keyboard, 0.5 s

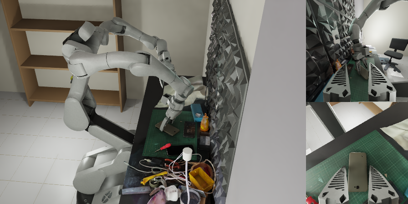R 83 1217 1527, -25 94 21, 65 0 76, 86. L 106 1026 1685, 14 35 -93, -99 0 -16, 85. Camera 1244, 0 56 83, 100 0 0

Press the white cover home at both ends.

R> d11 r47 s10
